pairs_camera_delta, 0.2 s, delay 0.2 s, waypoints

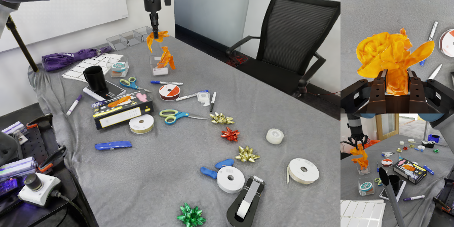R -70 -385 1007, 6 73 68, 10 67 -74, 28. Camera 614, -5 -73 -68

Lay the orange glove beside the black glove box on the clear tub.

position x=+4 y=+15 z=+8 rotation rx=+0.2 ry=-0.2 rz=+0.3 grip=-10
